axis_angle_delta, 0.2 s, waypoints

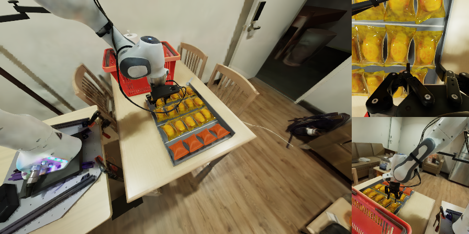R 520 29 101, 0 5 -100, -100 3 0, 59. Camera 385 -421 575, 29 53 -80, 88 -48 -1

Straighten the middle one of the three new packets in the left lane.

position: 4.9 7.1 0.3; rotation: 0.97 -0.05 -0.24 5.8; gripper: 5.9
